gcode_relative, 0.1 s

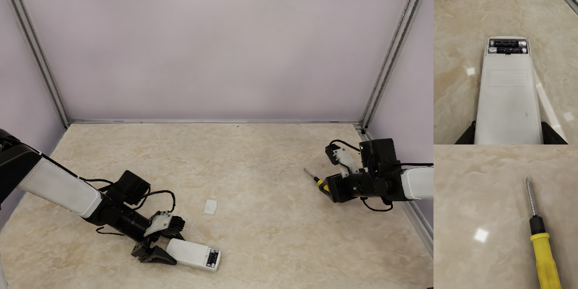R 366 -312 63, 62 31 -72, 39 -92 -5, 40. L 203 99 13, -18 -78 -60, -97 22 1, 54. Camera -174 -3 670, 76 0 -65, 0 -100 0

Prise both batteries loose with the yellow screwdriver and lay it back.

T1 G91 G1 X0.2 Y-2.6 Z-1.2 A-0.2 B-0.3 C0.1 S40.3
T2 G91 G1 X0.0 Y-0.3 Z-0.7 A0.1 B0.1 C0.0 S13.9
